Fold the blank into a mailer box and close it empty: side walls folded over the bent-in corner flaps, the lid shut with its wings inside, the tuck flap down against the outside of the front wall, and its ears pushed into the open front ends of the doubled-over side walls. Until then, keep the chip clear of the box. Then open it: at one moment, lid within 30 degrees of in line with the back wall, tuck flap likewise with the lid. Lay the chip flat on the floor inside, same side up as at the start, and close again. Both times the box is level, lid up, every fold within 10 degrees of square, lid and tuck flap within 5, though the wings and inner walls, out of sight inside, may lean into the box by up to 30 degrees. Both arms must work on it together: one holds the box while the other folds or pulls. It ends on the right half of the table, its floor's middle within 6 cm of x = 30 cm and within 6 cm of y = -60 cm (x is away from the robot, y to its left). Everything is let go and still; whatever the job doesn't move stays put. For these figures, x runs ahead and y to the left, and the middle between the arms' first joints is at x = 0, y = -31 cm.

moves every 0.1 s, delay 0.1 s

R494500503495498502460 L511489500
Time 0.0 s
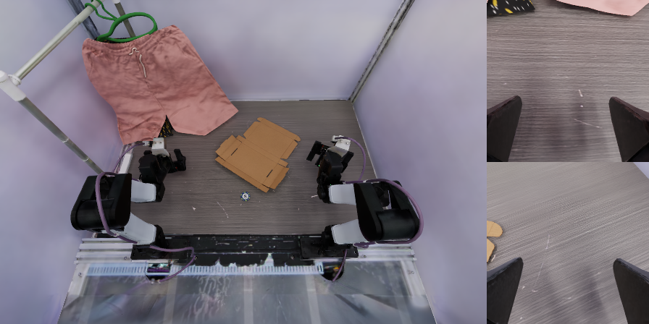C560 R588691372537525590592503461090 L425701372504537593600490499090

R489499506490496503460 L521479500
R485497509486495505472 L528470501
R478489516485492507500 L531471505502507501465
R473490516481491509500 L528481508500513502465
R469497513476489509500 L528494508498519504475
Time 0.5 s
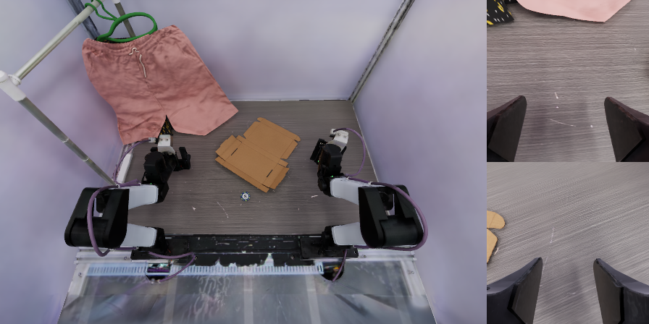C560 R584691375532539586594501465050 L433694372509536593599491494057

R468501510473489510500 L534499506497525505500
R467506507471489510500 L540498507498529506500
R467512503469489510500 L544497506499532506500
R467512501468489510500 L545495505500533506500
R467509501469489510500 L545495504500533506500
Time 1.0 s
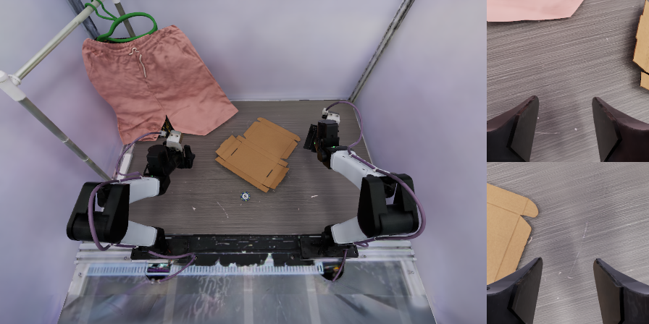C560 R574690382516566573597502476050 L443695374531542585594496467056

R467505501470489510500 L544495503500533506500
R467503500471489510500 L544496503499534505500
R475503494478491507500 L544497501499534505500
R483502490485494505500 L544498500499534505500
R490501486491497503500 L544498497499534505500
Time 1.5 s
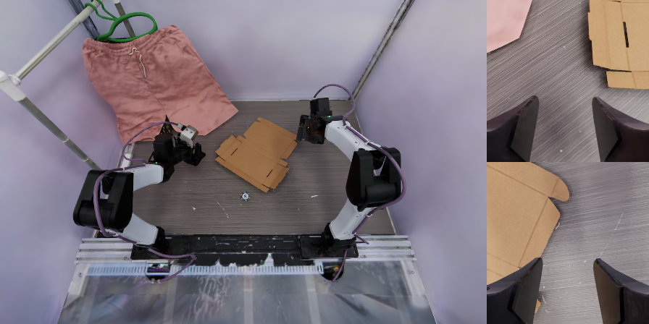C560 R566691385503585552599505485050 L456695376555546569578501437056

R493498492495498502500 L544498496499534505500
R494495499 L543498496498534505500
R494493502 L542499495498534504500
R495493504 L541500493497533504500
R496495503 L540501490496533504500
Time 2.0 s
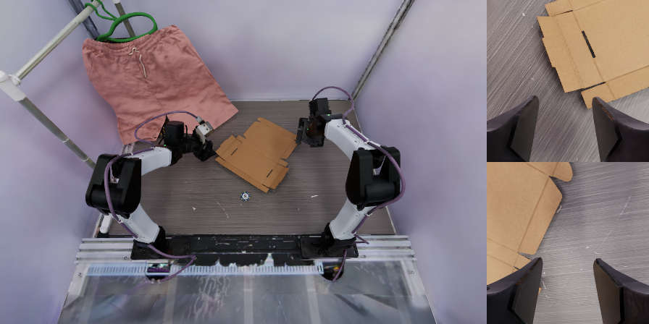C560 R565691383501587549599506486050 L469694379572552546551505414056

R498499502 L540501489496533504500
L540500488496534504500
L539501486495534504500
L538501484494533504500
L527501482494525502500
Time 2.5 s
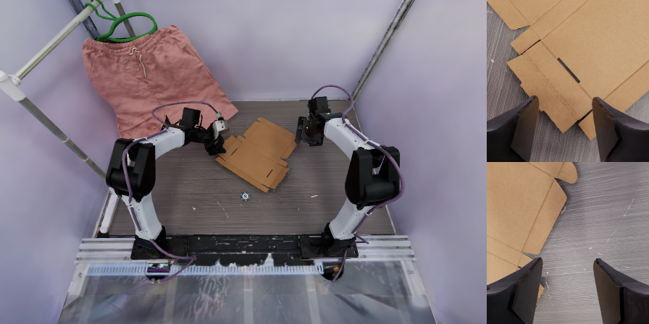C560 R564691383501588548599506487050 L482695382579559519518507402056

L524501480494523501500
L521500480493522500500
L523497486494521500500
L520496485495517499500
L517497481494515499500
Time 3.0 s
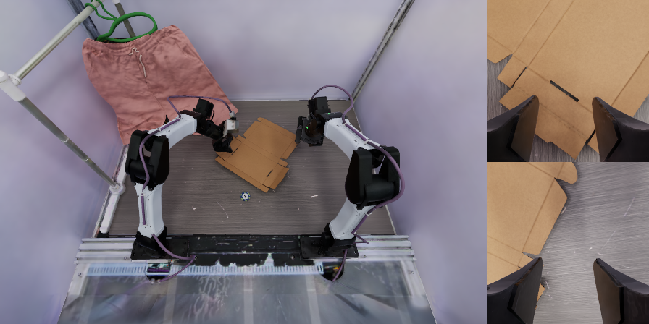C560 R564691383501588548599507487050 L489696383577563500496506400056

L515496481494514498500
L516494487495513498500
L516495487494513498500
L516495485494513498500
L516495484494512498500
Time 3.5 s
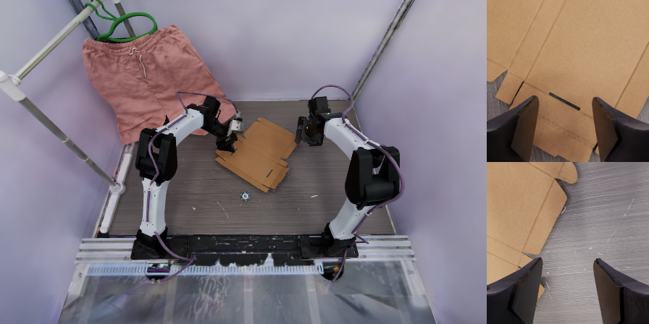C560 R564691383501588548599507487050 L492696383575565491484505401056

L514495483493510497500
L511495483493508497500
L509494485494506496500
L507494486494504496500
L508493487495504496500
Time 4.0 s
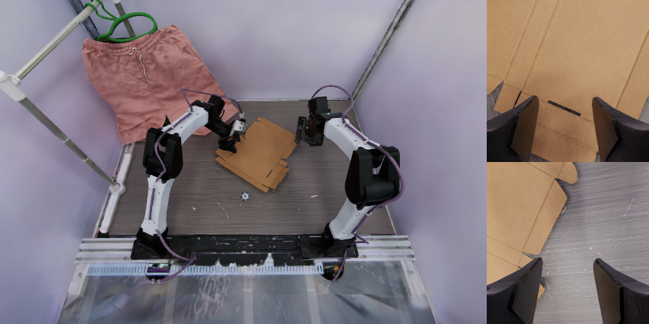C560 R564691383501588548599507487050 L494697382573566486478503402056

L508493488495503496500
L508493490496503496500
L506496493497502497500
L503498496
hold
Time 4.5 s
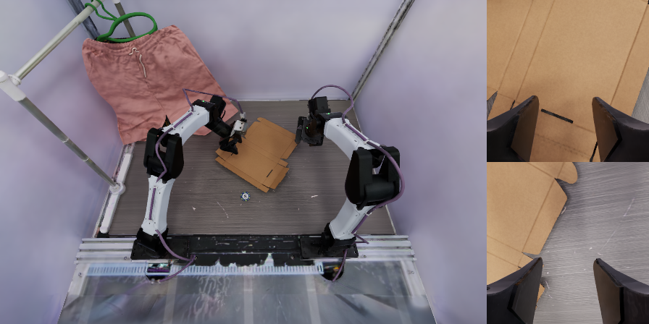C560 R564691383501588548599507487050 L496695379575563481475500403056

hold
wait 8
L502514502
L505525502501501500500
L506533502
L506537499
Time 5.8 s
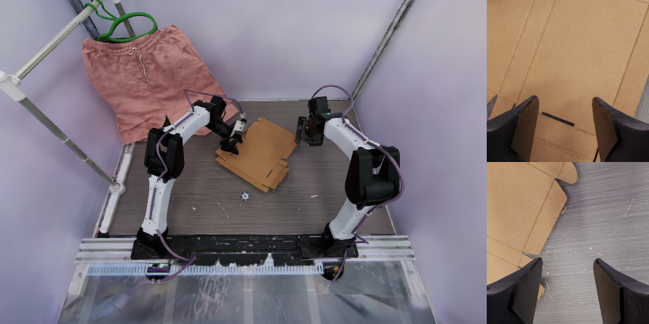C560 R564691383501587548599507487050 L497698380576562481475501403056

L505529497
L503520497
L502515498
L501516498
L500518497
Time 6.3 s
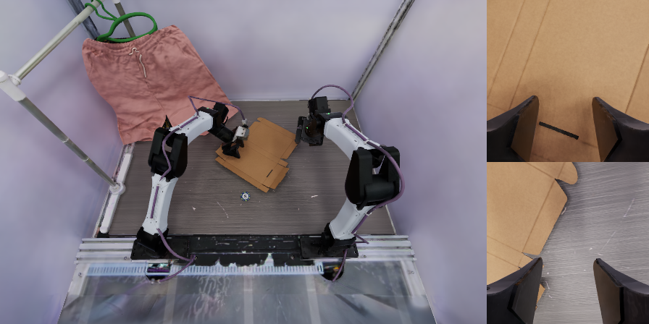C560 R564691383501587549599507487050 L498705380576562480474501403056

L500517496
L500517496
L500516495
L499516496
L499517495
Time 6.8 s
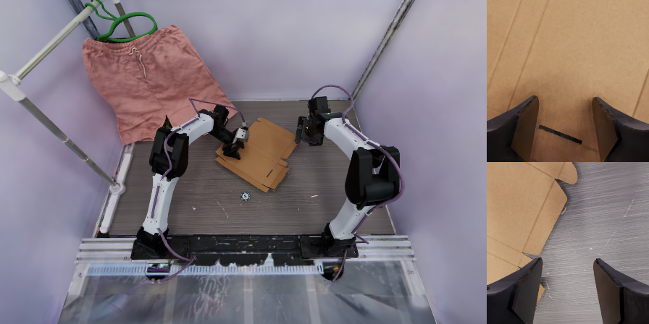C560 R564691383501587549599507487050 L498709380576562481474501403056

L499515495
L499512495
L499510495
L499510495
L499510495
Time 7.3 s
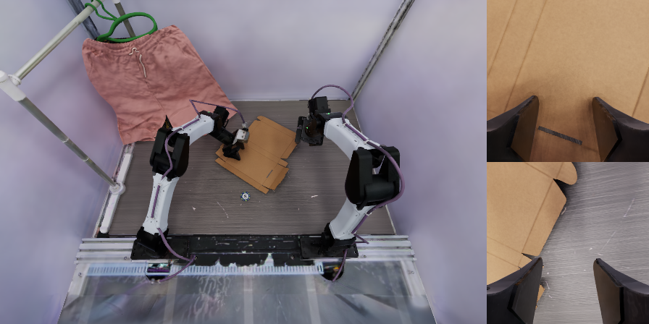C560 R564691383501587549599507487050 L498710380576562481474501403056

L499510495
L499510495
L498510495
L498510495498501503500
L498510495498501503500
L497510495498501503500
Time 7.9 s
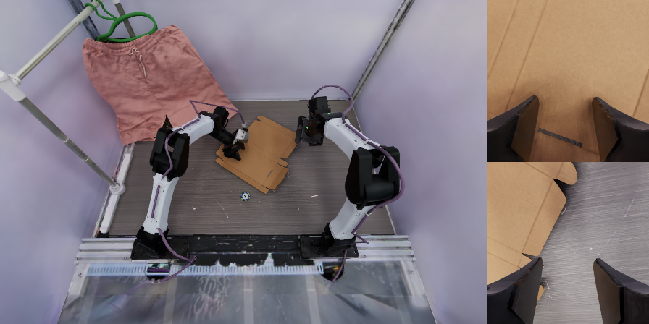C560 R564691383501587549599507487050 L498710380577561480474502403056

L498510496499500503500
L498510497498501503500
L498510496496501504500
L501510495496497504500
L505509496497494503500
L510510494497489503500
L515510493497485504500
L521510493497481504500
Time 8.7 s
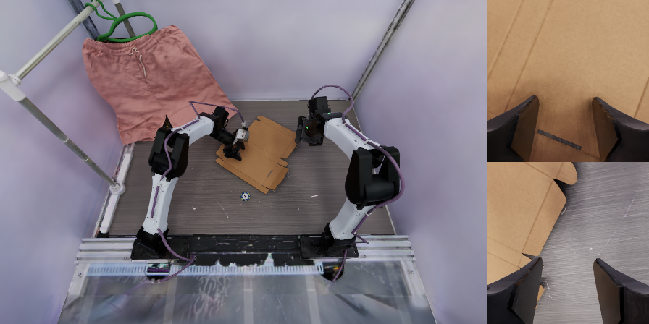C560 R564691383501587549599507487050 L500710380579559485481500402056

L526510493498479505500
L528510493498477505500
L500500500500500500500
L500500500500500500500
L497501503500505500500
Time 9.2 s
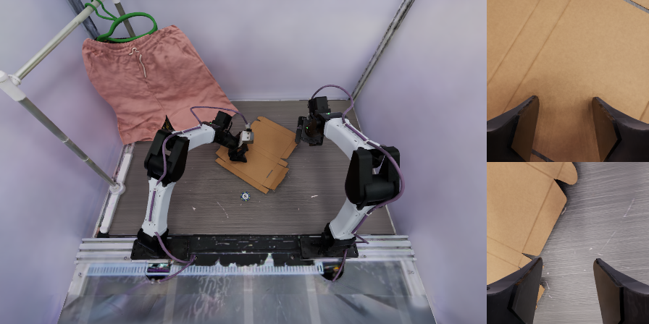C560 R564691383501587549599507487050 L505710378581558490488500401055

L495501501
L494501501
L494501501
R494503495498503506500 L494502501498500501500
R488506491496506512500 L494504501
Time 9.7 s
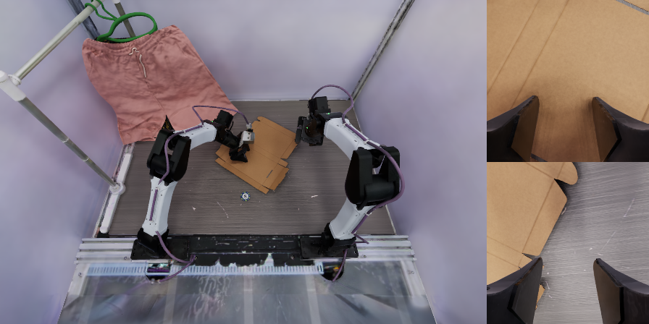C560 R564691383501587549599507486050 L505710378581558489486501401055

R483509487495508518500 L495505502497500501500
R480512483493509521500 L495507502497499502500
R481515479492511523500 L495506502498499502500
R481516477491511523500 L495506502499499503500
R480514477491511524500 L495506502499498503500
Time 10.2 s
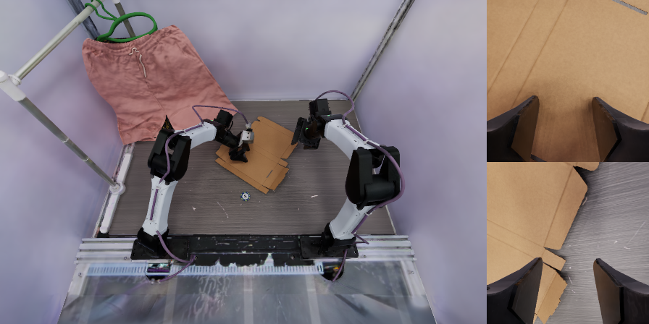C560 R557694380487589544593526475050 L505710378581557487485500401055

R479511478492511524500 L495506502499498503500
R479509479493511525500 L495506502498498503500
R480509479493511525500 L495506502498498503500
R480509480493511525500 L495506502499498503500
R480507481494510523500 L495506502499498502500
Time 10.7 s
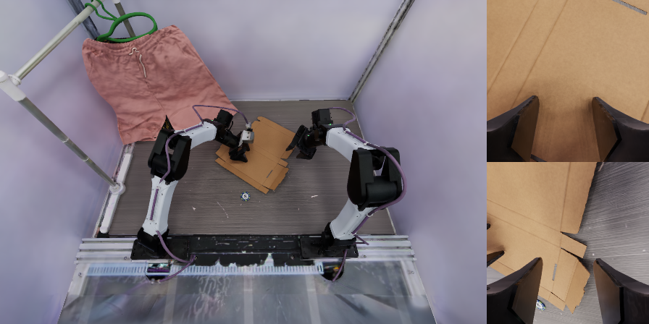C560 R551699374469587539579546460050 L505710378581557487484499401055

R483505485495508519500 L496506502
R488505489497505513500 L496506502
R492505494499503508500 L496506502
R495508494499502505500 L496506501
R496512492498501504500 L496506502
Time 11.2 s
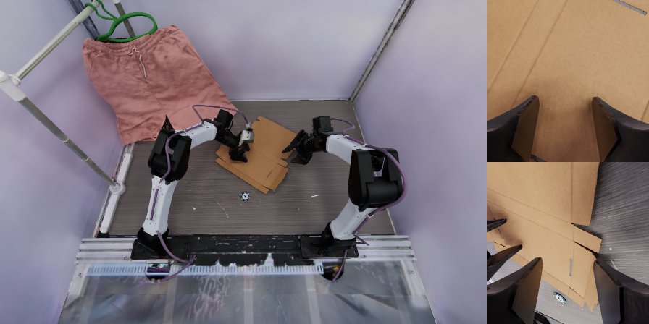C560 R547700373461583540569555454050 L505710378581557487484499401055

R497515491497500503500 L496506501
R497517490497500503500 L496506501
R497518489496499502500 L496506501
R497519487495499502500 L496506501
R497518487494499502500 L496506501
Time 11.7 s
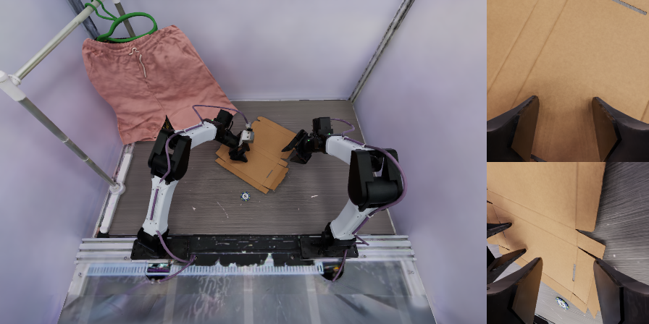C560 R547701374460581543568557455050 L505710378581557487484499401055

R497517486494499502500 L496506501
R497516485494499502500 L496506501
R498516485494499502500 L496506501
R498516485494499502500 L496506501
R498514487494499502500 L496506501
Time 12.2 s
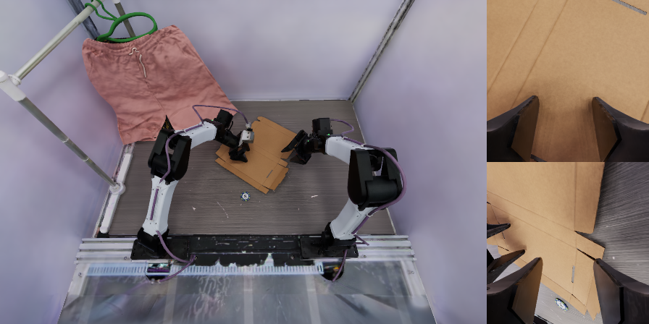C560 R546703372460582541568557454050 L505710378581557487484499401055

R498508492496500501500 L496506501
R499502497 L496506501
L496506501
L496506501
L496506501
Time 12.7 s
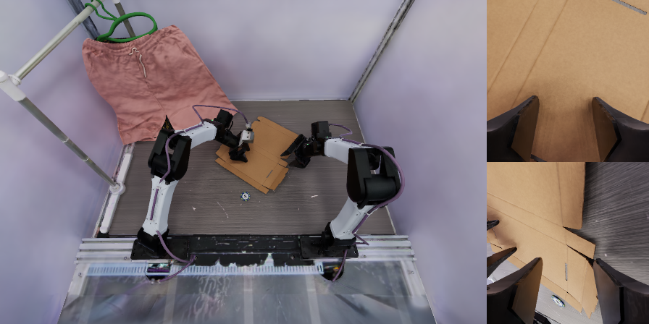C560 R546705371459583538568556452050 L505710378581557487484499401055

R509500511502501499486 L496506501
R518501524504503498486 L496506501
R518501525504503498490 L496506501
R522498535506503497500 L496506501
R521492540509502496500 L496506501
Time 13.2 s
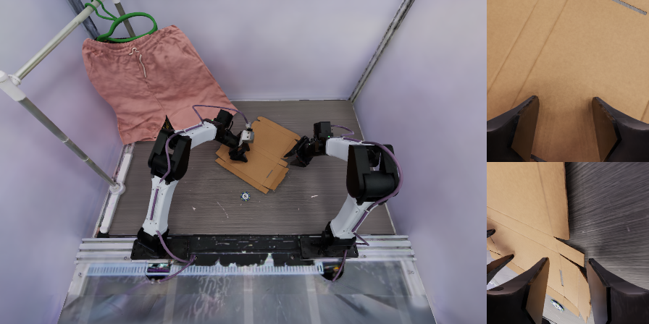C560 R550708373460584538566555448037 L505710378581557487484499401055

R520490541510502496500 L496506501
R515494532508501496500 L496506501
R509498522506500496500 L496506501
R505500517505500496500 L496506501
R503501517505500497500 L496506501
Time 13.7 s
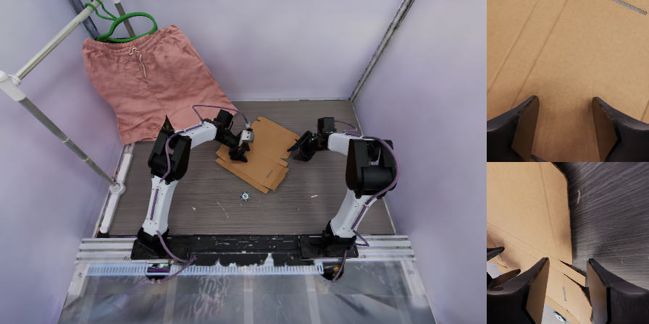C560 R553709380462583541565556449037 L505710378581557487484499401055

R504498517506500497500 L496506501
R504497516506500497500 L496506501
R501495518505500497500 L496506501
R497494519505500497500 L496506501
R495494520504500497500 L496506501
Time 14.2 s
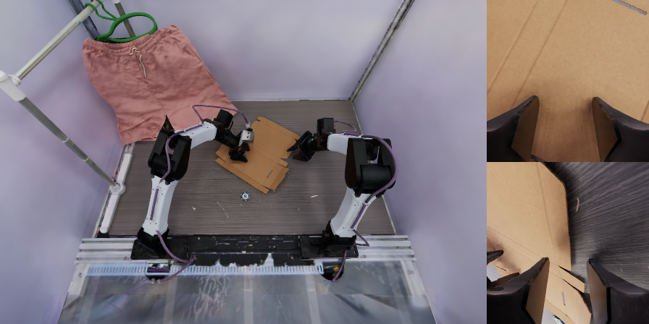C560 R553710381462582542565557449036 L505710378581557487484499401055

R493494521504500496500 L496506501
R493494520504500496500 L496506501
R496494517504501497500 L496506501
R499494514504501497500 L496506501
R500492514502502495500 L496506501
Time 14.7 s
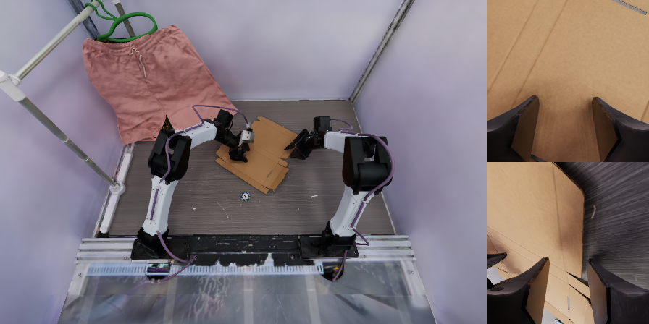C560 R551710383462582542566557450036 L505710378581557487484499401055

R500491515500501492500 L496506501
R498489516499501490500 L496506501
R498489513497501489500 L496506501
R500494508497501491500 L496506501
R502498504497501493500 L496506501
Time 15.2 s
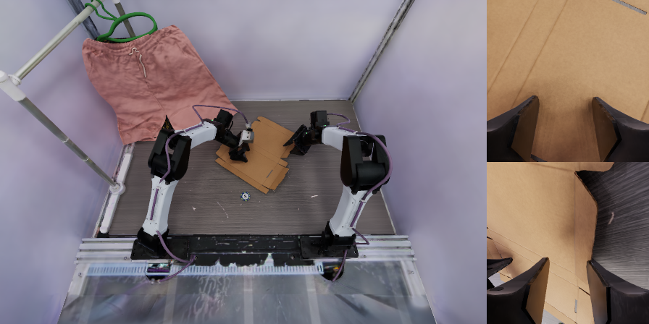C560 R549706387467584542570552450036 L505710378581557487484499401055

R504500503498501494500 L496506501
R504500503498501495500 L496506501
R503497506500501496500 L496506501
R502496507501501496500 L496506501
R501496507501501497500 L496506501
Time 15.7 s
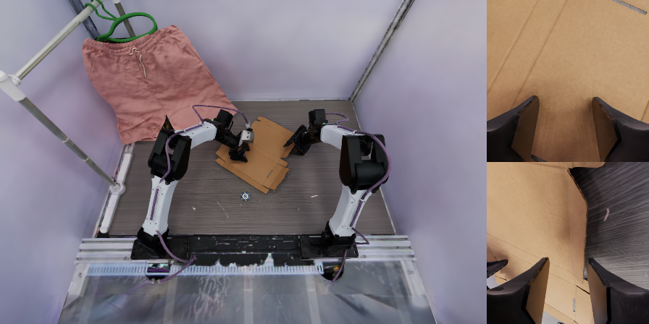C560 R550707386470587540571548448036 L505710378581557487484499401055

R500498504 L496506501
L496506501
L496506501
L496506501
L496506501
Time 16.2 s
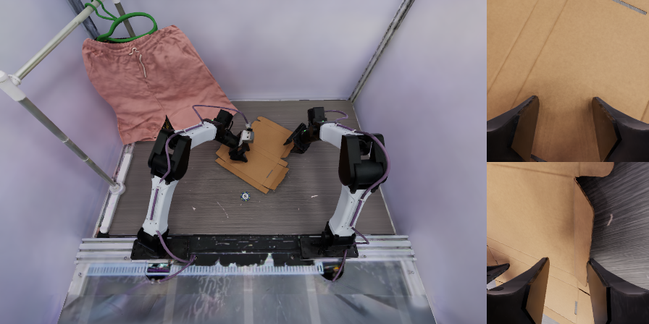C560 R550707387472587540572547448036 L505710378581557487484499401055

L496506501
L496506501
R498499501497500496500 L496506501
R496499503493500491500 L496506501
R494499504490500486500 L496506501
R494501502488500484500 L496506501
R498505496486501482500 L496506501
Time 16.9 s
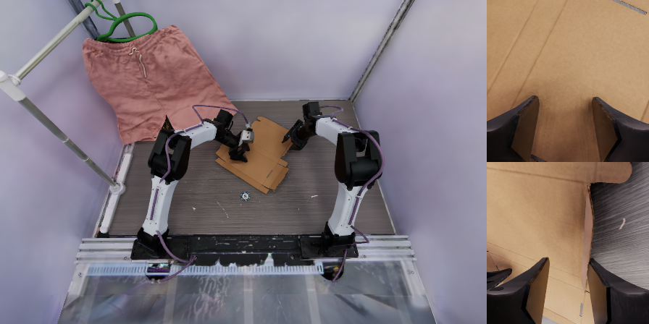C560 R547705391479591536576538448036 L505710378581557487484499401055

R502509493484502480500 L496506501
R504510491482502478500 L496506501
R504510491482502477500 L496506501
R509509487482502477492 L496506501
R514508482482502478492 L496506501
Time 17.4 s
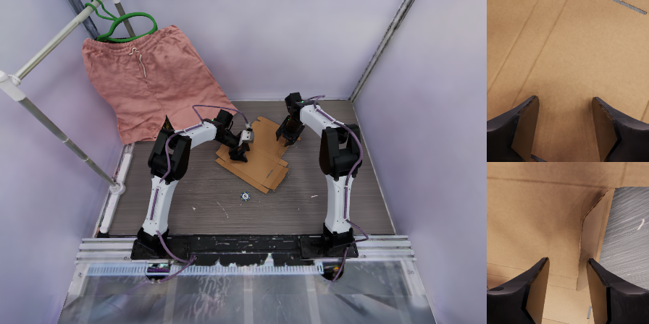C560 R543707394500598522582513444034 L505710378581557487484499401055

R519506479482502478484 L496506501
R521505479482502478489 L496506501
R520504479482502477492 L496506501
R519504478482502477500 L496506501
R517502478485501482500 L496506501
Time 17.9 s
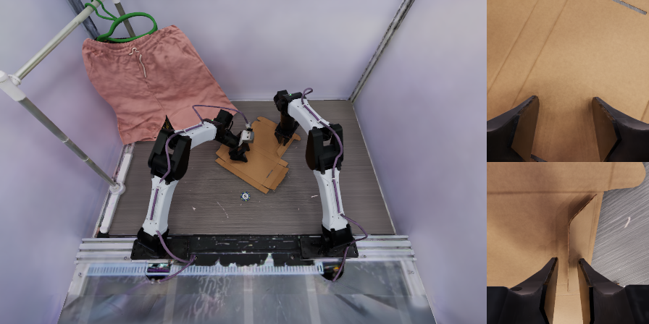C560 R546709394521597508581487443018 L505710378581557487484499401055

R516500478488501487500 L496506501
R516497480491501491492 L496506501
R513494487495501493492 L496506501
R511495491497501495492 L496506501
R510496493497501495500 L496506501
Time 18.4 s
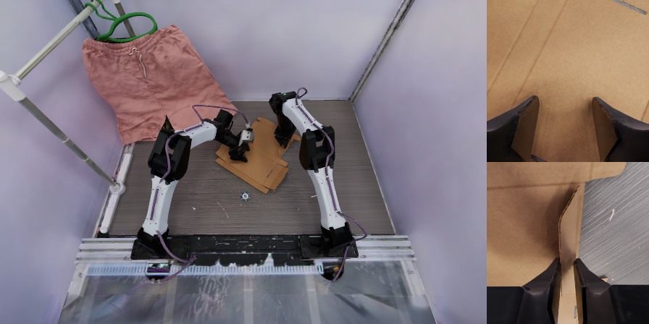C560 R548709390529596500580475445010 L505710378581557487484499401055

R508497494498501496500 L496506501
R506497496499500497500 L496506501
R503499498 L496506501
R502499499 L496506501
L496506501
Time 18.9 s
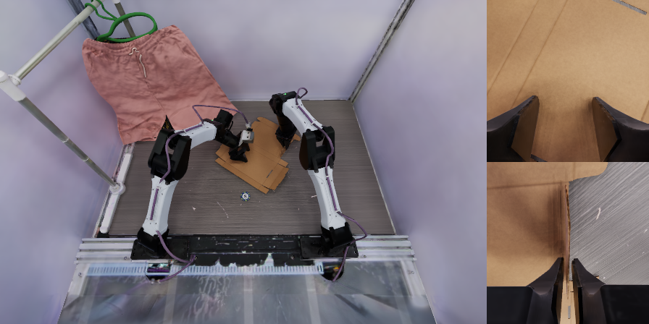C560 R549709389533594498579472445007 L505710378581557487484499401055

L496506501
R500500499500500501495 L496506501
R500498500500500501495 L496506501
R500497500500500501495 L496506501
R500496498 L496506501
